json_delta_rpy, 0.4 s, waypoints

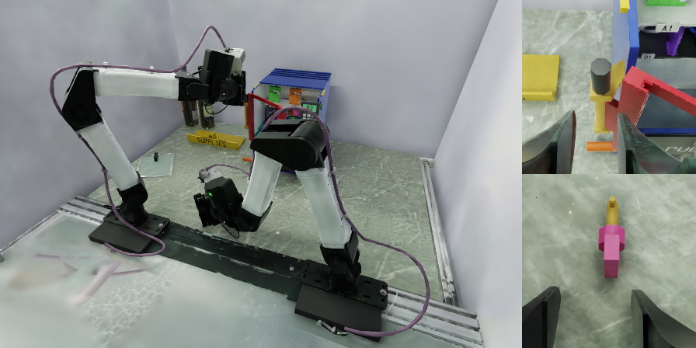R 108 120 24, 51 78 -37, 84 -55 0, 41. L 374 114 300, 97 2 -23, 2 -100 1, 24. Camera -447 -266 627, 77 29 -58, 35 -94 0

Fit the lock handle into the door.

{"right": {"position": {"x": 20.1, "y": 18.4, "z": -4.6}, "rotation": {"roll": 0.7, "pitch": -0.1, "yaw": -1.0}}, "left": {"position": {"x": 0.3, "y": -0.1, "z": 0.1}, "rotation": {"roll": 0.0, "pitch": 0.0, "yaw": -0.1}}}
